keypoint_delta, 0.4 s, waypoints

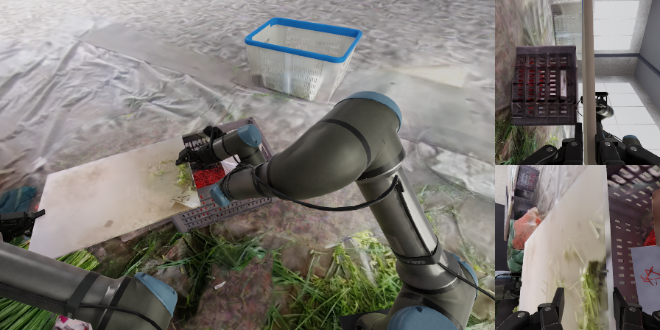R -269 659 566, -85 52 8, 53 83 19, 53. L -739 693 388, 84 0 54, 0 -100 0, 14. Camera 966, -3 76 65, 100 4 0

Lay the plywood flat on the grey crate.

R606497560502503502497496500 L605486562501515497501487497
